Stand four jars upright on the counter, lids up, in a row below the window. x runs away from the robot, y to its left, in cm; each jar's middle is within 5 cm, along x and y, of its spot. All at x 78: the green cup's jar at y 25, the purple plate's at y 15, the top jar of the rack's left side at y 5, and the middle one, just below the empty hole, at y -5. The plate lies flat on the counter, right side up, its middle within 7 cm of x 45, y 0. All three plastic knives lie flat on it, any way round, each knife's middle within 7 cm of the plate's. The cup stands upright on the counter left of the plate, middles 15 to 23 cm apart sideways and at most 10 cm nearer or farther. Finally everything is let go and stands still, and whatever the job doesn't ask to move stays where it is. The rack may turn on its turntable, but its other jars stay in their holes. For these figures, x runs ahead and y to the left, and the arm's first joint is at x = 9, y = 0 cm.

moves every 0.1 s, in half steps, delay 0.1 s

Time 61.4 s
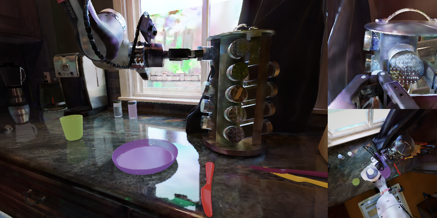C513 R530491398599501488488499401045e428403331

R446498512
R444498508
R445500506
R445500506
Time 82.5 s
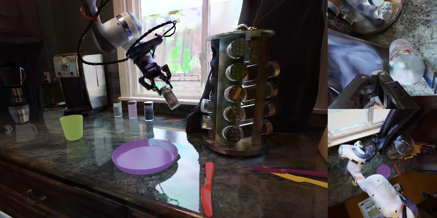C513 R502524429550577461414538465045e443418351

R500542570539540534490
R500540570540540533490
R499540572540538533490
R499538572540538533490
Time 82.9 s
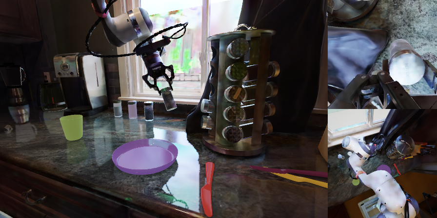C513 R502526436533589469405530488045e448420350

R497538570540540533490
R498536569540540533490
R499538564540540533490
R500538563540540533490
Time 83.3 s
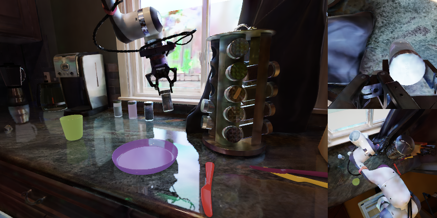C513 R502529443516597482402518510045e452422349

R501544556533534530490
R500548550528528526490
R498556543518518519490
R497558538512512514490
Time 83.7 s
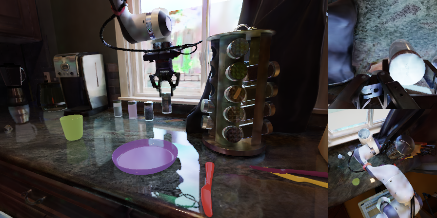C513 R503533448504600495403505525045e457424347

R496550532509508512490
R498544529508508509490
R501538526507506508490
R502536524505506506490
